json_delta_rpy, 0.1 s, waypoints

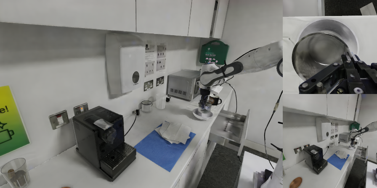R 265 484 117, 5 -4 -100, -100 0 -5, 4. Camera -785 232 600, 71 60 -36, 65 -76 0

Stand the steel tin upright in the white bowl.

{"arm": {"position": {"x": -1.6, "y": 11.8, "z": -0.5}, "rotation": {"roll": 2.7, "pitch": -1.6, "yaw": 0.6}, "grip": 0.00}}
